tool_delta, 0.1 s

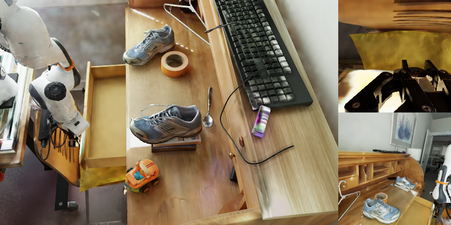R -379 1124 607, -4 100 1, -12 -1 99, 32. Camera 1171, 0 83 55, 100 0 0

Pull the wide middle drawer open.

R499503501499502503519
